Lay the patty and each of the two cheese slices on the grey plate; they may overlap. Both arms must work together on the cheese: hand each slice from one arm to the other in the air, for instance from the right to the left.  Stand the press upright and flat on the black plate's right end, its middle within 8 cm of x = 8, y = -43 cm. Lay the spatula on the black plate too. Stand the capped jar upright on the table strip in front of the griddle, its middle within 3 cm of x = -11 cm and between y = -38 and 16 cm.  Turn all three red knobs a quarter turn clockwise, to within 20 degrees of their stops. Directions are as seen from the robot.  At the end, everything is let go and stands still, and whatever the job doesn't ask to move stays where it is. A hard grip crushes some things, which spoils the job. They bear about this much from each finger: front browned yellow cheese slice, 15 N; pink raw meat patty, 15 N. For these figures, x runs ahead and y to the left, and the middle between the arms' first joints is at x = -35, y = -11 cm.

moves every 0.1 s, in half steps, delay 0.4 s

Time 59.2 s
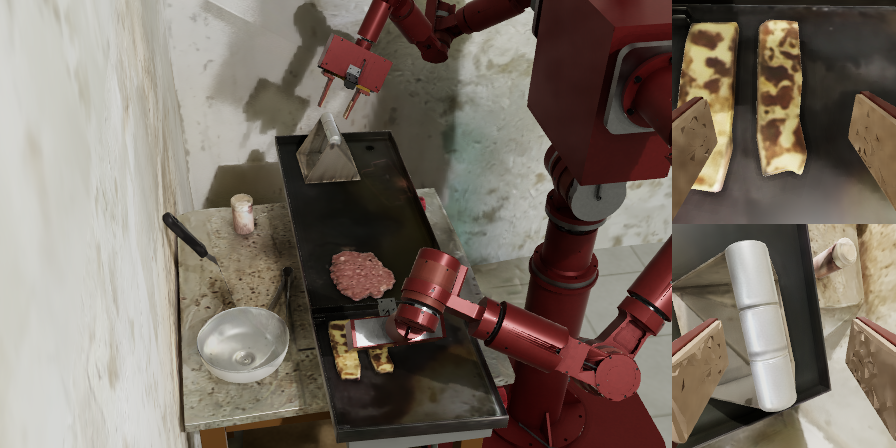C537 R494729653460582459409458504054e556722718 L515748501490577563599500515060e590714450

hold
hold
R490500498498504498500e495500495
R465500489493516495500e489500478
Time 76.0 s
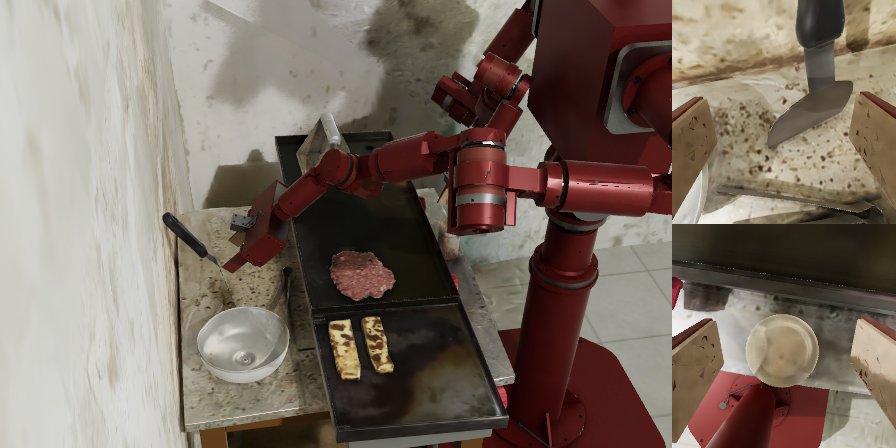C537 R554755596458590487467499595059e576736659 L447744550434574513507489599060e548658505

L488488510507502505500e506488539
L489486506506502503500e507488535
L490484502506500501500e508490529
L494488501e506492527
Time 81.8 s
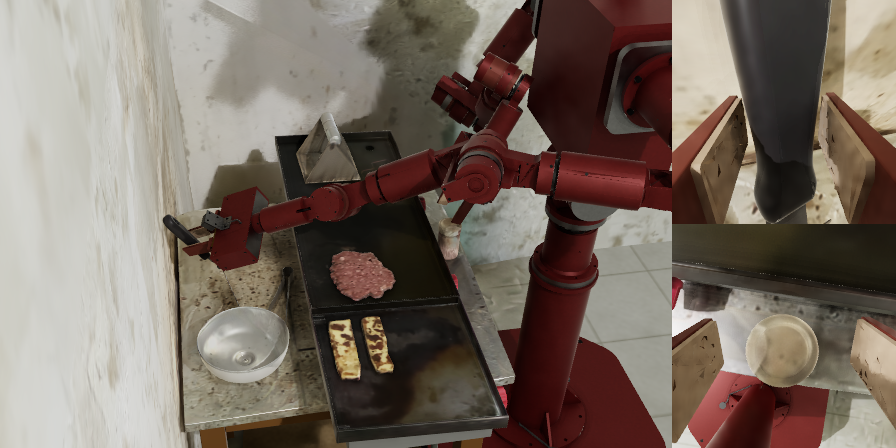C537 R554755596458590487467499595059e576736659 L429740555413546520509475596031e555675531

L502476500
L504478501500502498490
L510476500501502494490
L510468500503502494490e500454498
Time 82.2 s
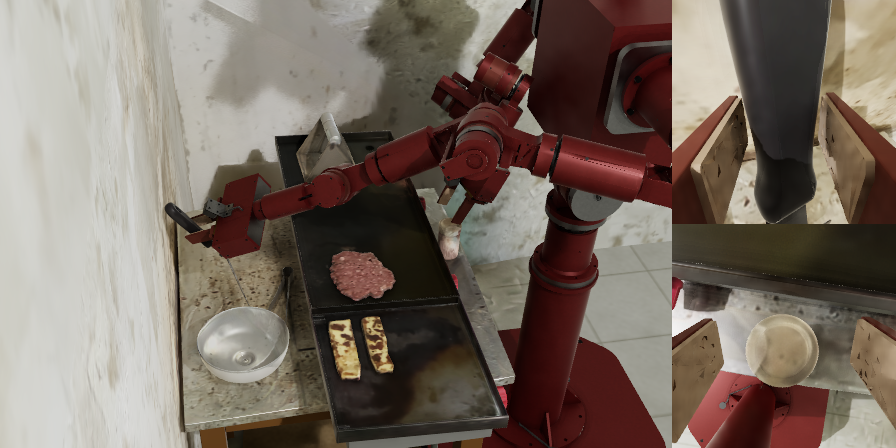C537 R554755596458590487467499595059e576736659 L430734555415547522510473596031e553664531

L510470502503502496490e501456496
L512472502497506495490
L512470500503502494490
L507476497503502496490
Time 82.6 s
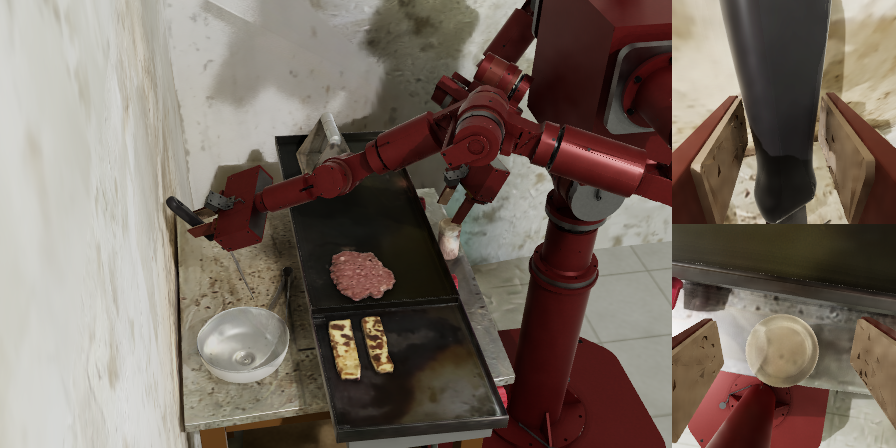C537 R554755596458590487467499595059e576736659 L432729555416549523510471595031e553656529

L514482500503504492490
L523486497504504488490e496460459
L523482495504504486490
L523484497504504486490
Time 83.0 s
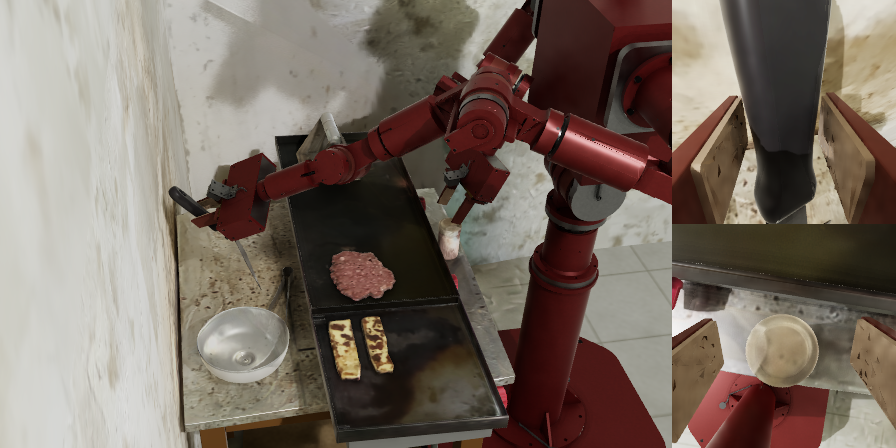C537 R554755596458590487467499595059e576736659 L434724555418552525511471595031e552647527

L521484495504506486490
L512490498503504492490
L513500496503502492490
L520508499504504486490
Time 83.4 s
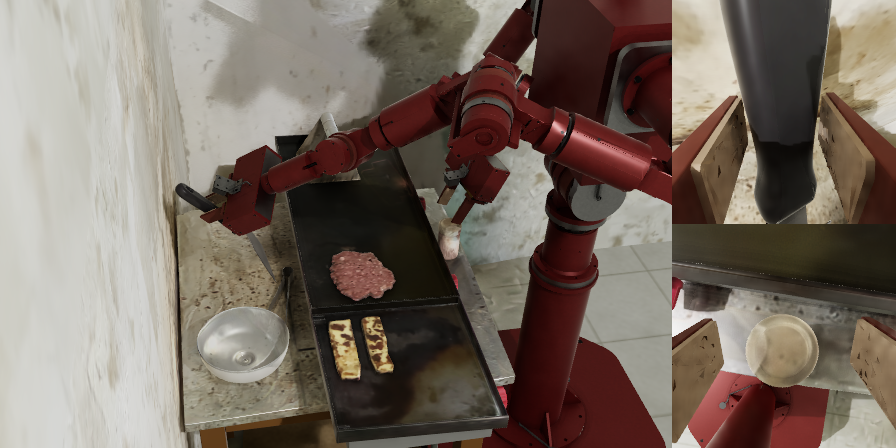C537 R554755596458590487467499595059e576736659 L438722555423558528511468594031e551640519

L521512495504504486490e492514436
L521512495506506487490e494522436
L523512495504508488490
L519510497506502487490
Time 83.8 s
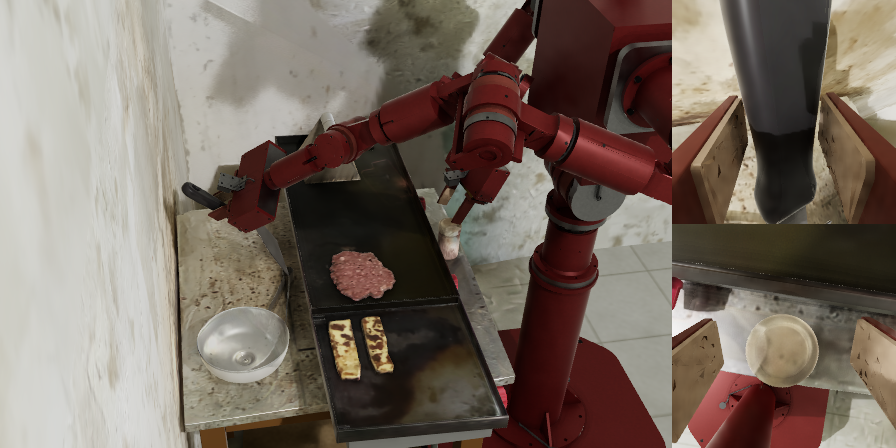C537 R554755596458590487467499595059e576736659 L443720554430564533512465593031e551637508

L514512498503504490490
L512514498503502490490
L510514498503502492490
L509512497503502494490
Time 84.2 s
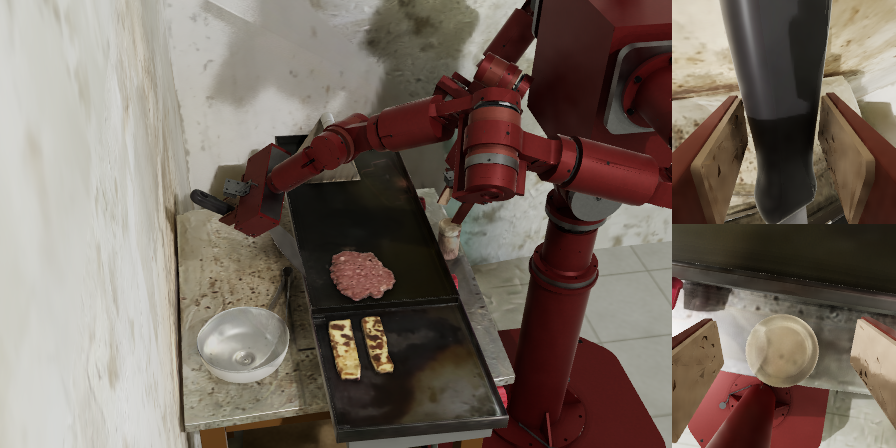C537 R554755596458590487467499595059e576736659 L448722553438569538512461591031e549640497

L509512497501502494490
L508510499501502494490
L504508499
L504506499503500496490
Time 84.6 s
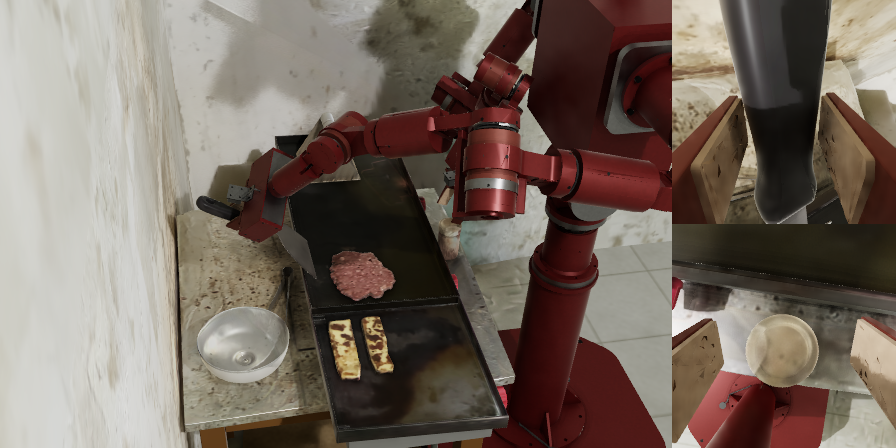C537 R554755596458590487467499595059e576736659 L450725553444572541512459590031e549644493

L504506499
L504506499501500496490
L505504497501500496490e500516490
L502504498501500496490e500516490
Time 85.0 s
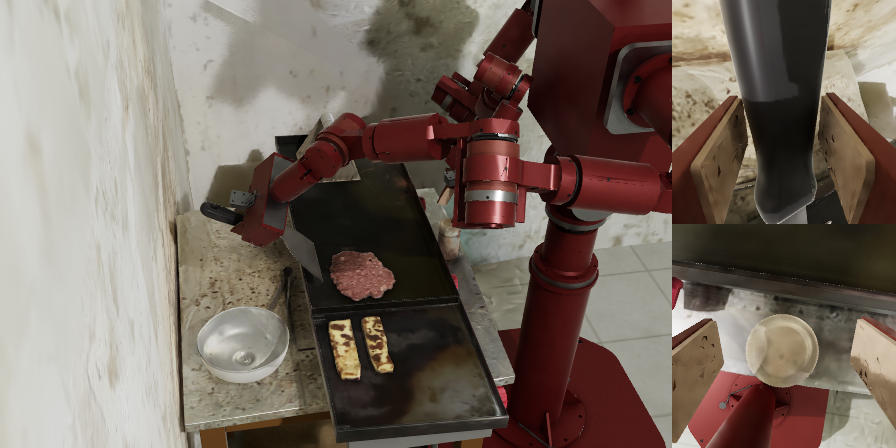C537 R554755596458590487467499595059e576736659 L452727553447574542512457590031e549647491

L502506498
L502504498502500498490
L502502498
L502504498500500498490
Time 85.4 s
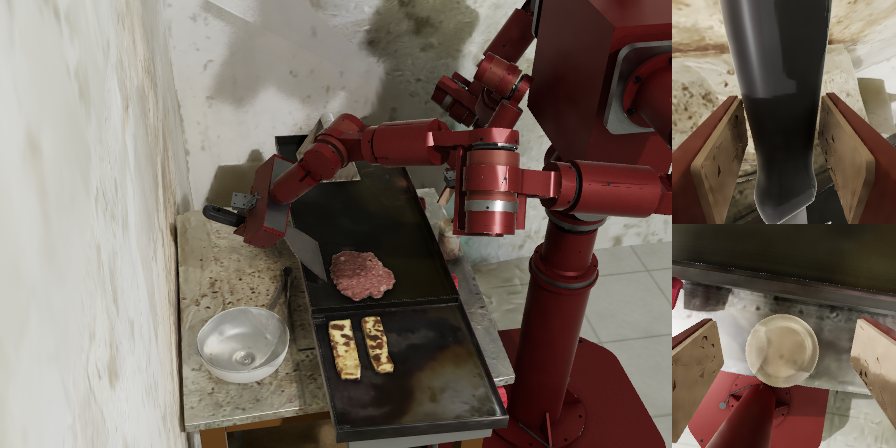C537 R554755596458590487467499595059e576736659 L453729553449575543511456589031e549649490

L500504498
L500502500500500498490
L502502498
L502502498500500498490
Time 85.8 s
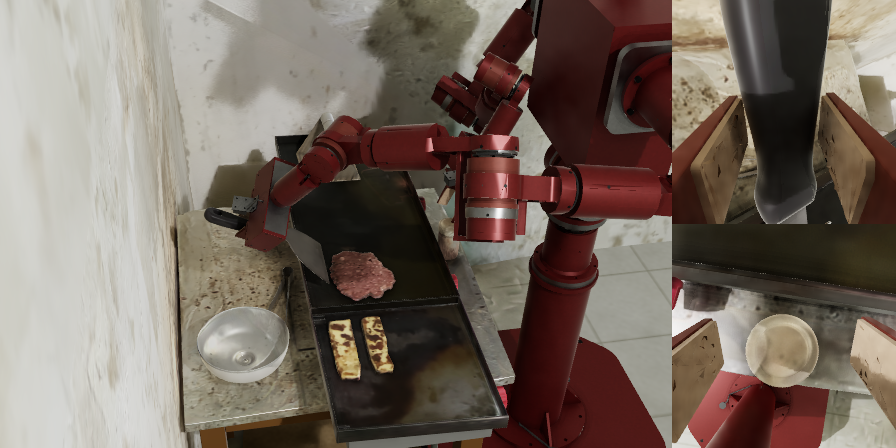C537 R554755596458590487467499595059e576736659 L454730552451575544511456589031e549650489

L500502498
L500502498502500498490
L502502498
L502504498500500498490
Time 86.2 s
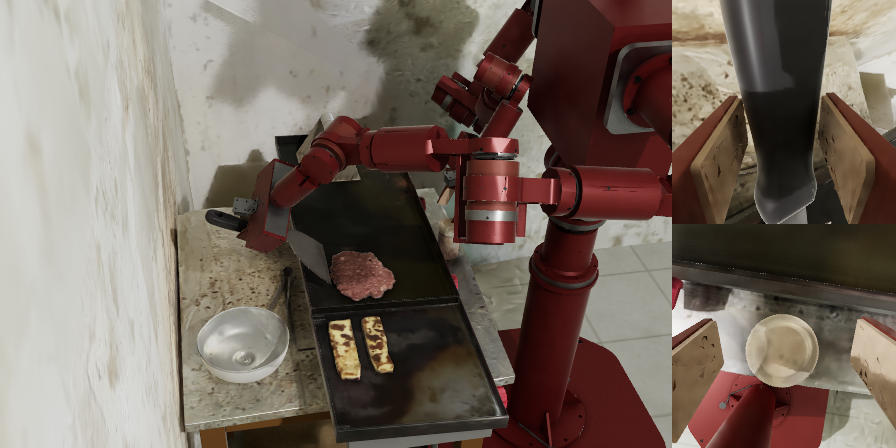C537 R554755596458590487467499595059e576736659 L455731552452576544511455589031e549651488

hold
hold
hold
hold
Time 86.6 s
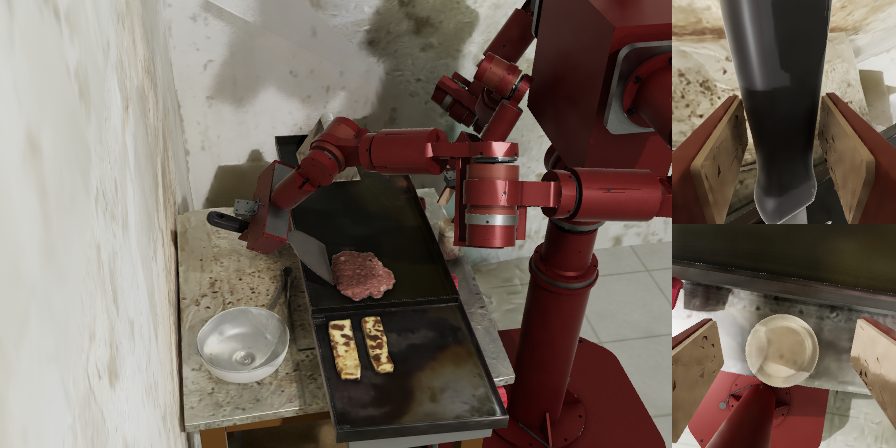C537 R554755596458590487467499595059e576736659 L455731552453576545511454588031e549652488

hold
L498512500
L496524497
L494530497500502502490
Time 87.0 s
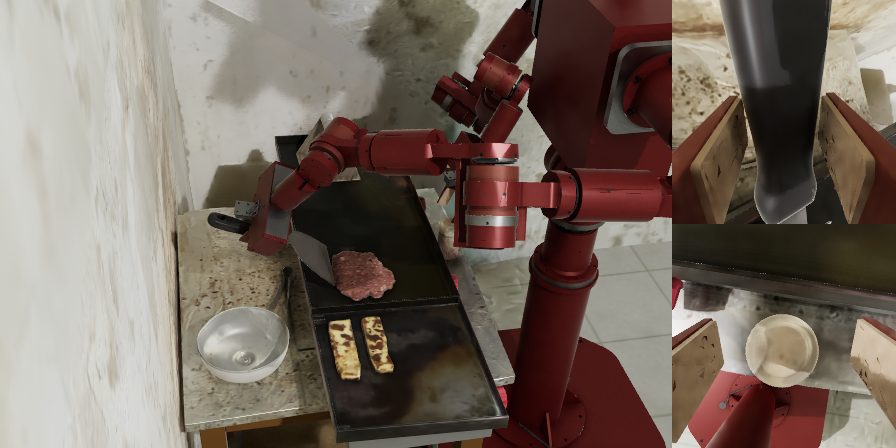C537 R554755596458590487467499595059e576736659 L456732552454577545510455588031e549652488

L494528499
L510520502500500498490
L522514503501498494490
L526512504501500494490
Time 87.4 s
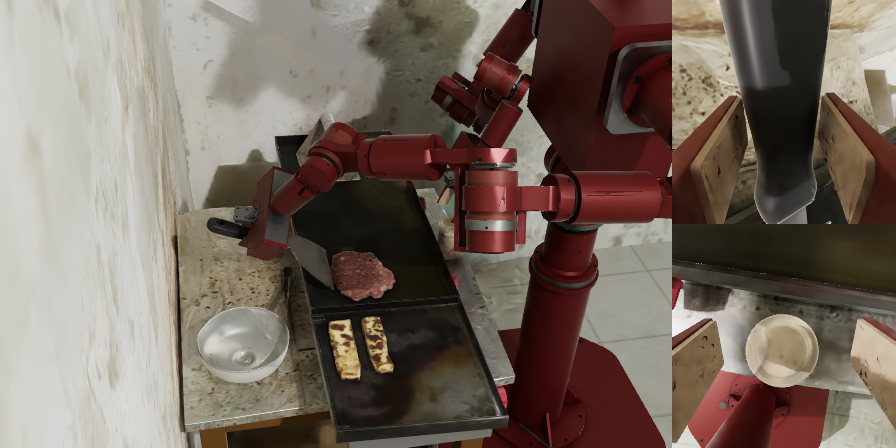C537 R554755596458590487467499595059e576736659 L455735551454576545510454588031e549655488

L524510504501500494490
L526512504501500494490
L524512504501500494490
L514506500
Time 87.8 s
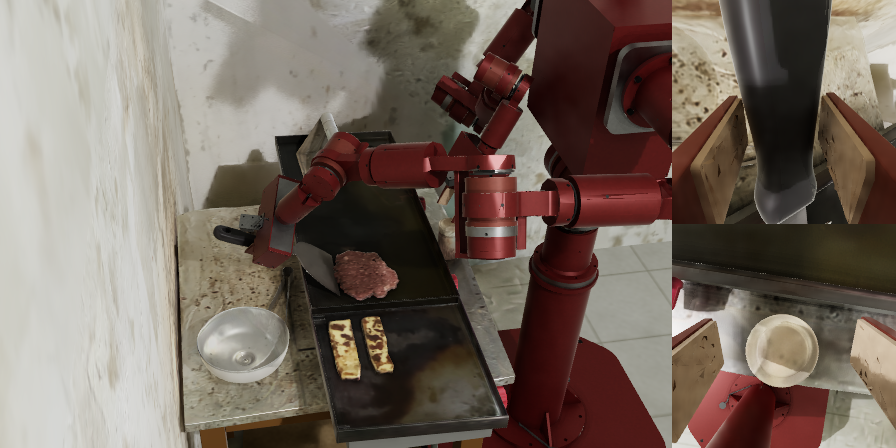C537 R554755596458590487467499595059e576736659 L458739553456577545510454588031e549657488

L516506500501500496490
L522512503501500494490
L524514504501500494490
L524512504501500494490
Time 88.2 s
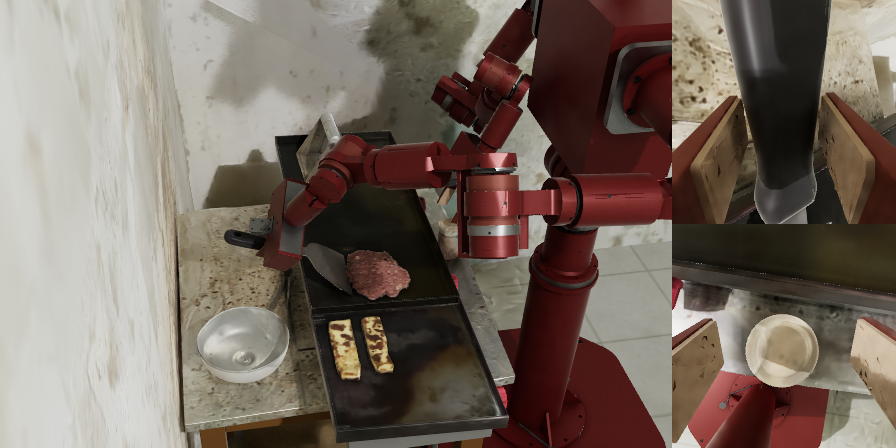C537 R554755596458590487467499595059e576736659 L463742553459579546508453588031e549655486

L524512504501500494490
L526512504501500494490
L520510501
L520510501501500496490
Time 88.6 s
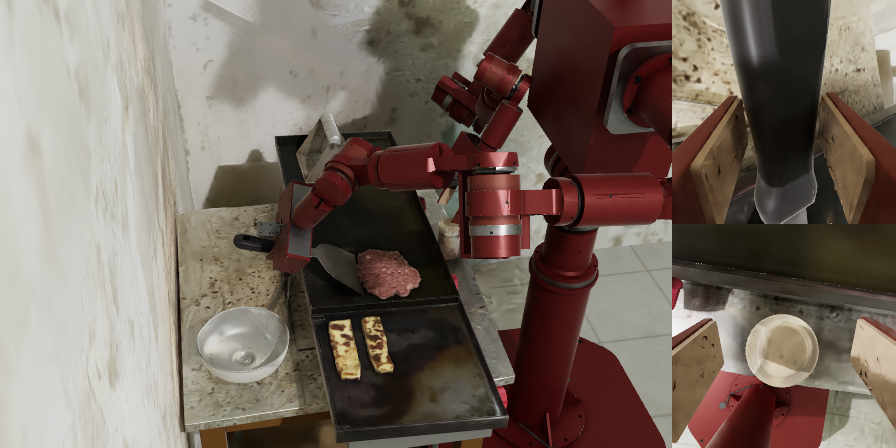C537 R554755596458590487467499595059e576736659 L467744554462580546506452587031e549654485

L524510504501500494490
L526510504501502494490
L524510504501500494490
L526510504501500492490
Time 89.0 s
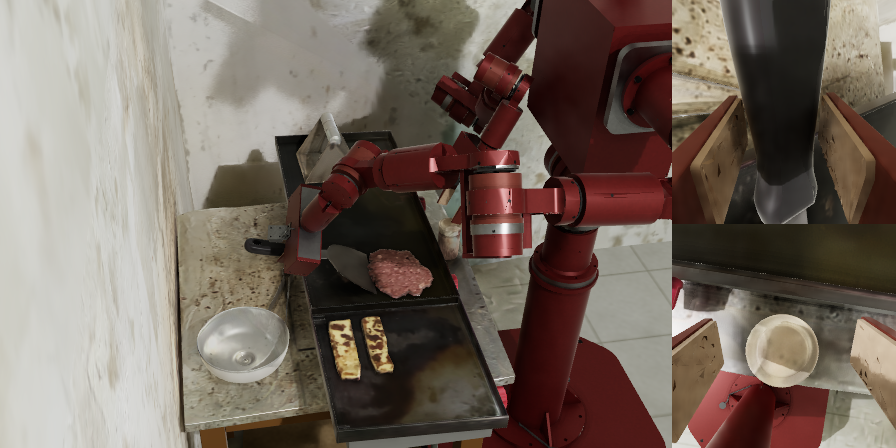C537 R554755596458590487467499595059e576736659 L472746555465581547503451587031e549653484

L526510504501500494490
L520510501501500496490
L520508503501500496490
L522508503501500494490
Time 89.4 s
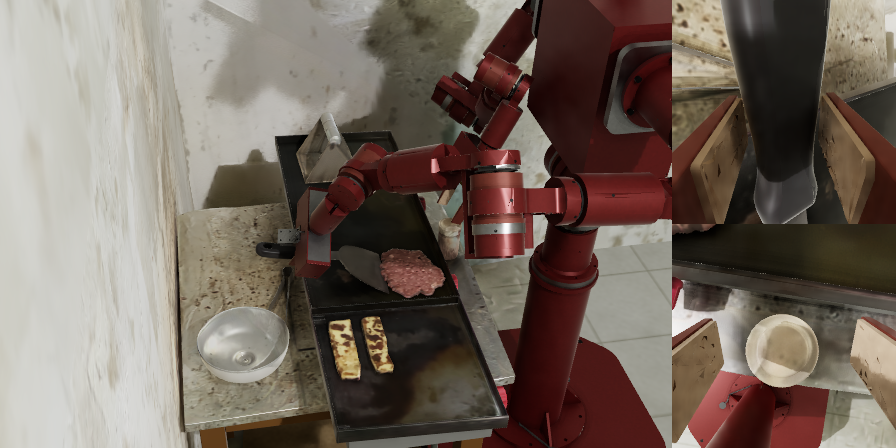C537 R554755596458590487467499595059e576736659 L477748556468582548502450587031e549653484

L524508504499502494490
L520508503501500494490
L520508503
L518508503501500496490
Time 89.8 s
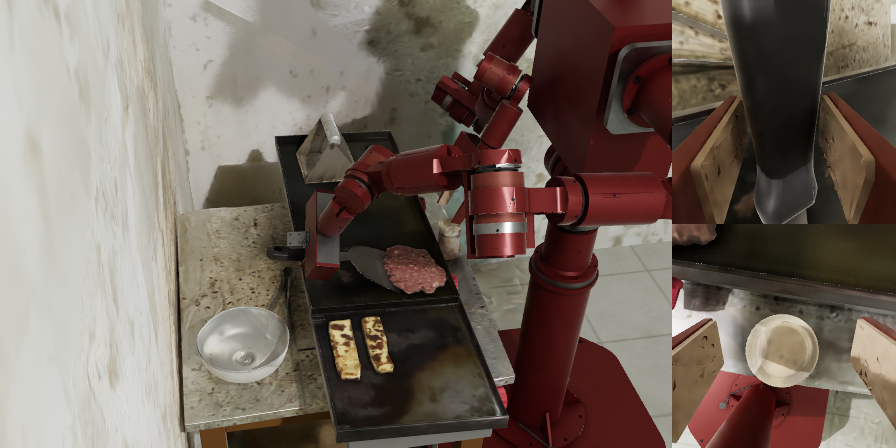C537 R554755596458590487467499595059e576736659 L482751556472583548499450586031e549652483

L514506502
L514506502501500496490
L514506502
L510504502
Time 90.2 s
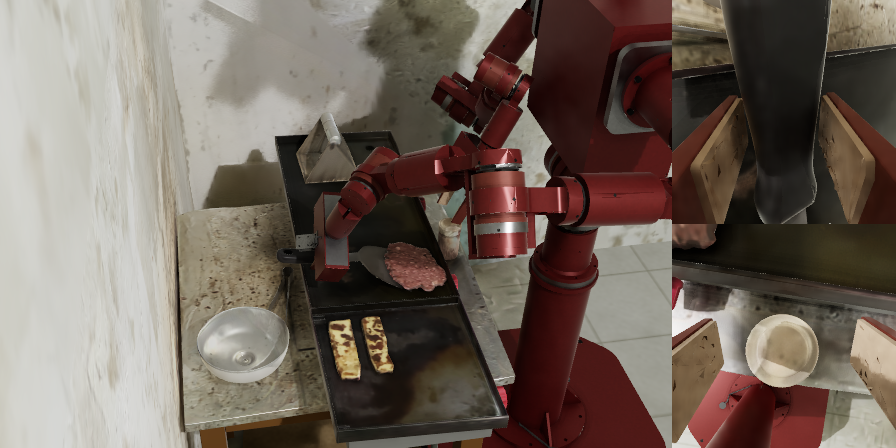C537 R554755596458590487467499595059e576736659 L487753557475584549497449586031e549652483

L508506501501500496490
L506506501
L508506501501500494490
L506504501
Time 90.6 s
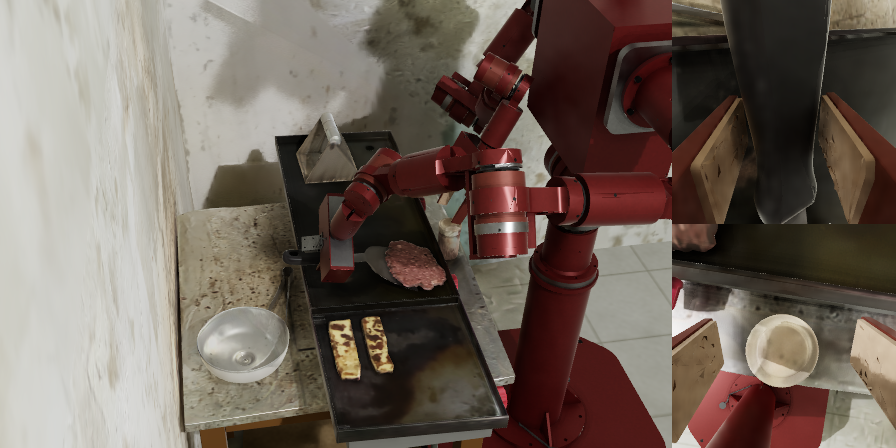C537 R554755596458590487467499595059e576736659 L490754558477584549496449586031e549652482

L506506501501500496490
L506506501
L504504501501500496490
L504502501
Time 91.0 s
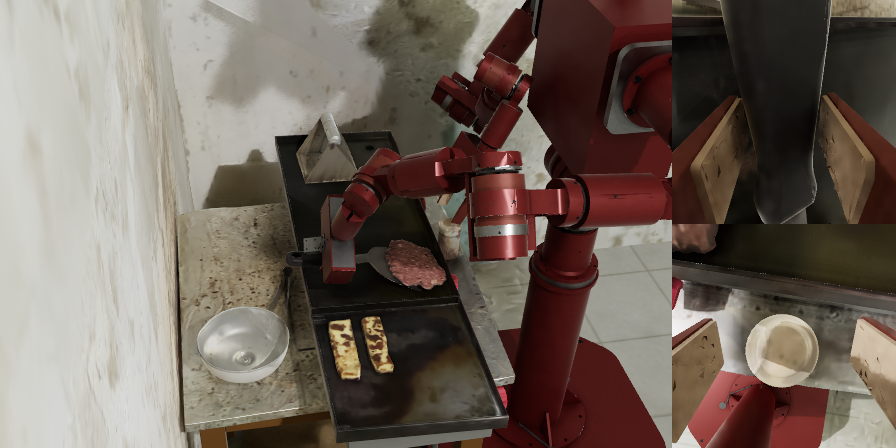C537 R554755596458590487467499595059e576736659 L491754558480585549495449586031e549653482

L504504499
L504504501501500496490
L504504501
L504504501
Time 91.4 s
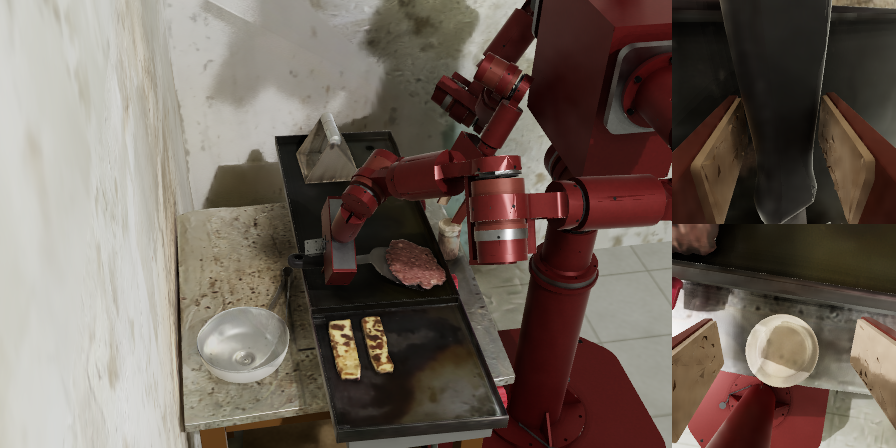C537 R554755596458590487467499595059e576736659 L492755558482585549494449586031e549654482

L504502501500500498490
L504504501
L504504501501500496490
L502502500
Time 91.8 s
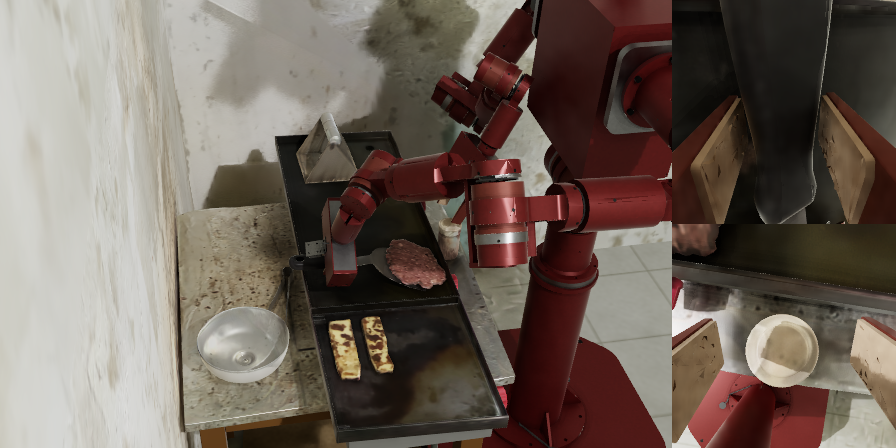C537 R554755596458590487467499595059e576736659 L493756558483585550493449586031e549655482

L504504501
L504504501500500498490
L500502500500500498517
L500500500500500500517
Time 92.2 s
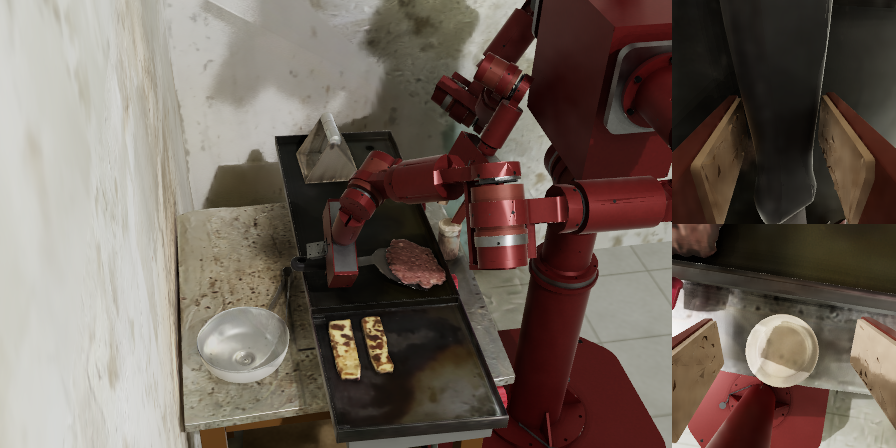C537 R554755596458590487467499595059e576736659 L493757558485585550492449585031e549656482

L500500500500500500511
hold
hold
hold
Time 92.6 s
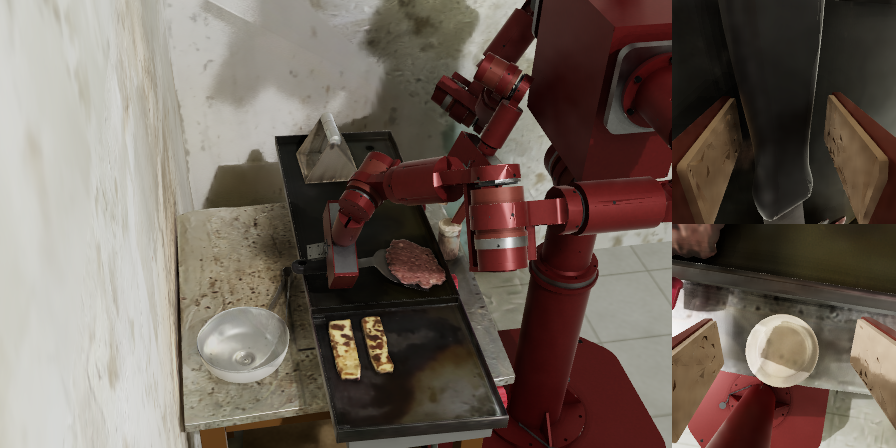C537 R554755596458590487467499595059e576736659 L494757558486585550491448585043e550657482

hold
hold
hold
hold
